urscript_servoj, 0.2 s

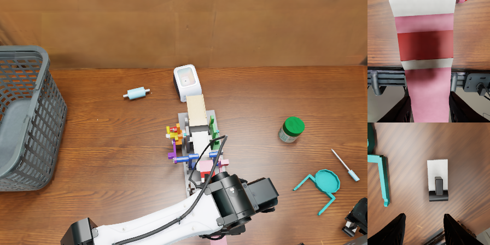R joints -63 83 50 -58 -2 -15, 109 -452 78, 2 0 -100, -75 -66 -2, 41. L joints -69 98 90 -84 3 -75, 99 -39 188, -5 0 -100, 8 -100 -1, 39. Camera 20 36 866, 48 0 -88, -2 -100 -1
servoj([-1.0918, 1.4566, 0.8806, -1.0125, -0.0321, -0.2604]) # right
rq_move(147) # right
servoj([-1.2057, 1.7036, 1.5738, -1.4639, 0.0457, -1.3053]) # left
rq_move(154) # left

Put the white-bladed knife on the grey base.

servoj([-1.1235, 1.4682, 0.9136, -0.9897, -0.0273, -0.3424]) # right
rq_move(145) # right
rq_move(255) # left
